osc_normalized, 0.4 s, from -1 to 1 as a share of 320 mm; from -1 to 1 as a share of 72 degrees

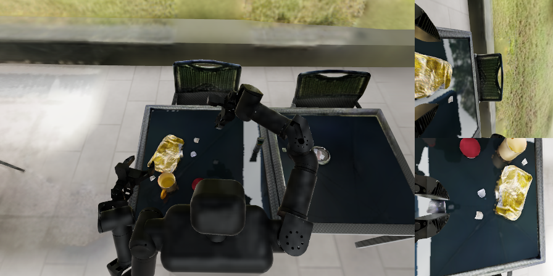R 561 -18 243, 1 38 -93, 100 -3 0, 24. L 370 333 229, 92 -26 -30, -27 -96 2, 94. Camera -115 26 1223, 52 1 -86, 1 -100 0

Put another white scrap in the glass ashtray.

[0.154, -0.352, -0.095, 0.067, -0.002, -0.258, 0.63, 0.000, 0.000, 0.000, 0.000, 0.000, 0.000, -1.00]
